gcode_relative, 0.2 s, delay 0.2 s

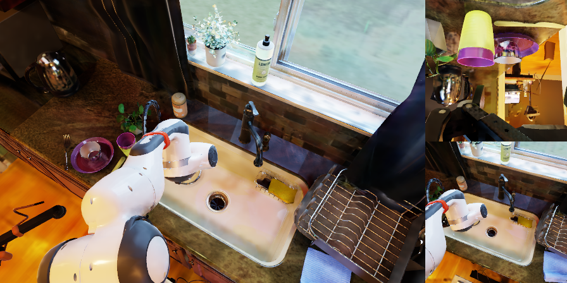R 378 484 173, -17 84 -51, -98 -20 0, 90. Camera 78 -28 1074, 46 29 -84, 54 -84 0

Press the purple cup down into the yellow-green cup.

G91 G1 X0.0 Y0.0 Z0.0 A0.0 B0.0 C0.0 S89.5
